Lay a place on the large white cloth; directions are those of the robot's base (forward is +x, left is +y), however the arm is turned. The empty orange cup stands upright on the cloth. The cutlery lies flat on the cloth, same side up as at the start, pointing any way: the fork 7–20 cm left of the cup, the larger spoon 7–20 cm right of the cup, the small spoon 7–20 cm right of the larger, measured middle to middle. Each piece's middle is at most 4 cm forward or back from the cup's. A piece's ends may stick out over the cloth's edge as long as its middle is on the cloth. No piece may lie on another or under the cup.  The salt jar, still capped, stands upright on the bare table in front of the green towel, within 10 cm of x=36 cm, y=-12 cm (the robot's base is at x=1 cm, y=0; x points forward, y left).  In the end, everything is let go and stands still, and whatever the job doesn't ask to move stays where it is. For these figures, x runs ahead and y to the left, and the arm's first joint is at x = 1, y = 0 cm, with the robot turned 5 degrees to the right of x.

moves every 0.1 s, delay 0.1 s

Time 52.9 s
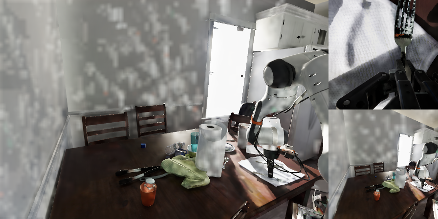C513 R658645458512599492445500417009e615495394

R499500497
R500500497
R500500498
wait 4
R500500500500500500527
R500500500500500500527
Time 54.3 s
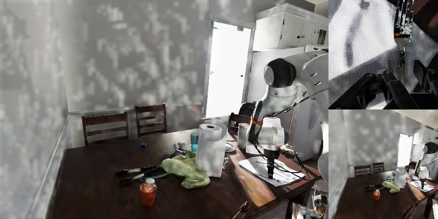C513 R658644458511599492444500417037e615493393

R477453519498476506500
R466460527497466509500
R459469533497460510500
R458481537497457511500
R459491539496456510500
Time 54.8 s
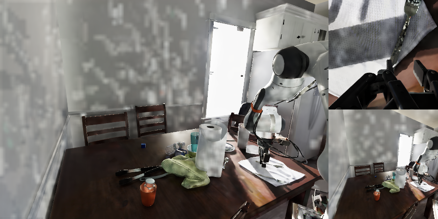C513 R647630466503600494475495403037e617487386

R460499540496455510500
R460504543496455510500
R460510545496455511500
R459515546496455511500
R459519547496455511500
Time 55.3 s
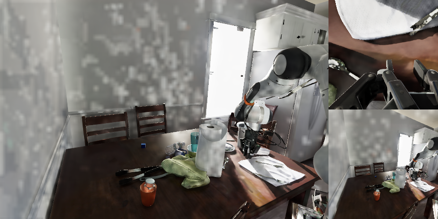C513 R631625477493599491526493404037e619489388

R458522548496455511500
R458528548496457510500
R459533548496460509500
R470542539496472506500
R480550531497483503500
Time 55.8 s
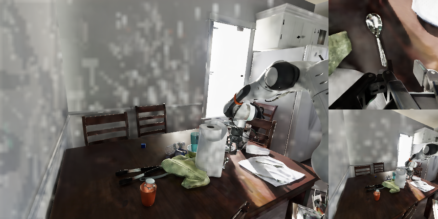C513 R612627492485597483575500434037e620502400

R492544520497491500500
R499533512497495499500
R501521508498497499500
R501513505498497499500
R500510503498498499500
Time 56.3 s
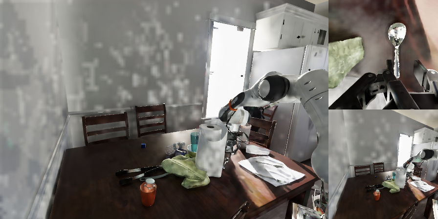C513 R609636498484597480581502442037e620512407

R500511502498498499500
R500512502
R500511501
R500508501
R500503501
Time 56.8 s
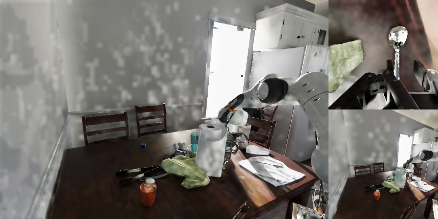C513 R609639499485597479582500443037e620515408

hold
R499496500
R499496499
R500497498
R500498497
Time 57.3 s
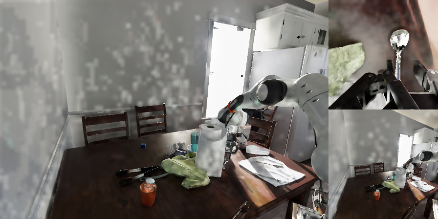C513 R609639499485597479582500443037e620516409

R500498497
R500498497
R500498497
R500498497
R500498497
R500499497
R500499497
R500500498
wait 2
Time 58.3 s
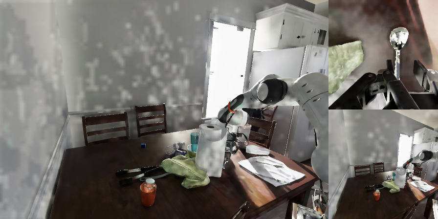C513 R609639499485596478582500443037e620516409

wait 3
R497505498500496499500
R493510495500492499500
R492516494500492499500
R493520495501494500500
R496521498501496501500e507509504
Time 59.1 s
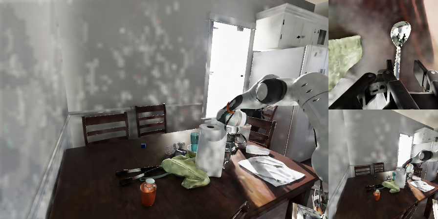C513 R607640496487596476585498447037e619515409

R499521500502497501500e511510505
R500519503
R501517504
R500513506
R499510506
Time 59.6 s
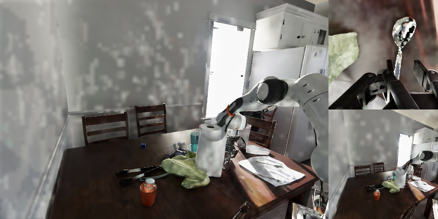C513 R607645494488596476586498450037e620516409

R499508507
R499507507
R500507507
R500507507
R500507506501501501464
R500506505500501501464
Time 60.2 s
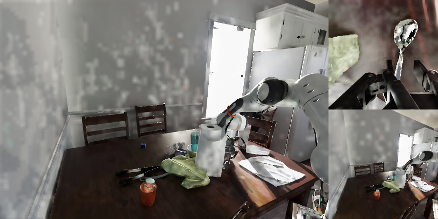C513 R606646495488597477587499450037e620517409

R500504504500501500467
R499501505500500500478e506505502
R499500504500500500488e505503501
R499499502500500500493
R500499500500501500493
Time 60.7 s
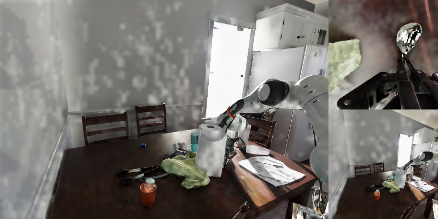C513 R606647496487597478586500450008e622518410

R500499499500500500493
hold
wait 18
R503485499
R505470500500501500493
R522458503499510500493
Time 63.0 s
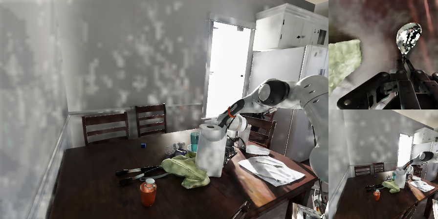C513 R607646496487597478586500449008e623518410

R538451505499518500493
R557458507498530501493
R569467508498539501493
R574480508498544502493
R573489509498546502493
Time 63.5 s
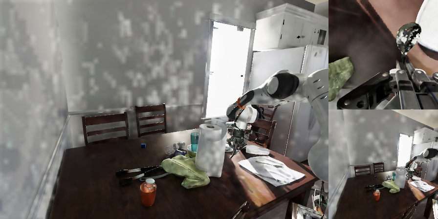C513 R625632500483597484568500427008e629511406

R570496511499547502493
R568498516500547502493
R568500520501547502493
R569501523501547501493
R571505526501547501493
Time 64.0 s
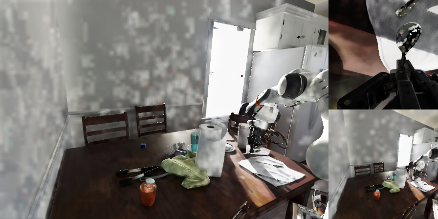C513 R654629502475597495516499401008e640510403

R572508530501547501493
R573515532502546501493
R573521533502545501493
R563531531502535500493
R553540530502525500493
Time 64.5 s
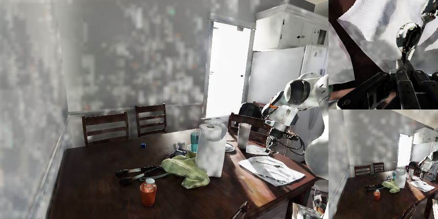C513 R682631506476597509460498408008e648516404

R533541527502514500493
R517540525502508500493
R506530523502504500493
R500521522502502500493
R499511520
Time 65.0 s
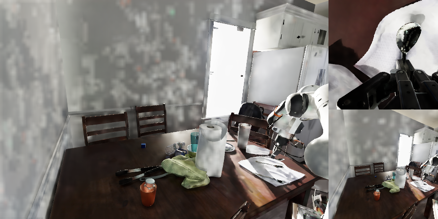C513 R693643508478597512446498416008e653528407

R499505518
R498503516
R498503515
R497504513
R498504512
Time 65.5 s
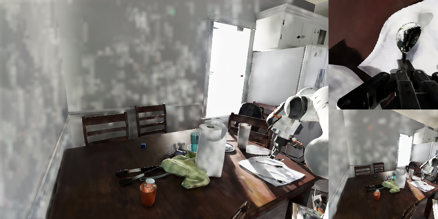C513 R694644510478597513445498416008e653530407

R500502509
R501499506
R502497503
R501496500
R501497498
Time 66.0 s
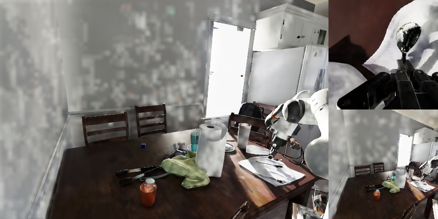C513 R693646513478597514445500417008e653534409

R500498497
R499499497
R499500498
R499500498
R499499498
R499499498
R499499498
R499499498
R499499498
R499499498
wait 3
R500498500
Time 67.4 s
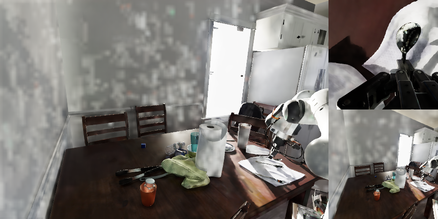C513 R693645513478597513445499417007e653534408

hold
hold
hold
hold
hold
R500501500501500500529
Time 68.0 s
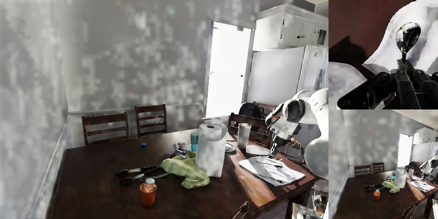C513 R693645513478597513445499417007e653533408

R500500501501500500529
R500500501501500500528
R500500501501500500517
R500485501501500499508
R500470501
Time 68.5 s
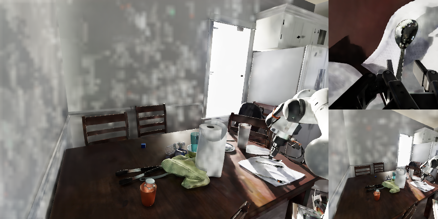C513 R693644512478597514444499417037e653532408

R494446495
R489428489
R473422473498499499536
R460423459496499498536
R446438442494500497532
